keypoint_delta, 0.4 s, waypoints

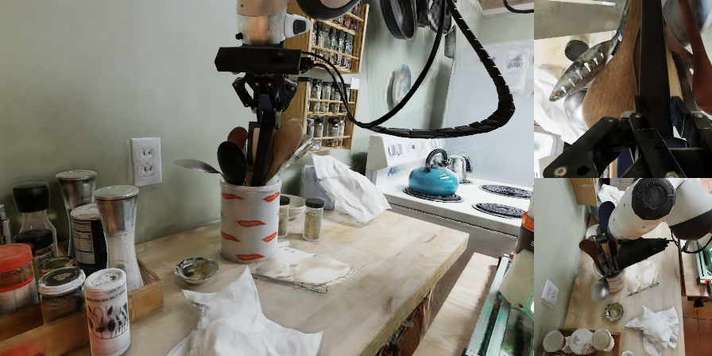R 2 25 667, 9 87 48, -97 -3 23, 30. Camera 338, 1 23 97, 100 -5 0

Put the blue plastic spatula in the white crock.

R487561483468498507526500493
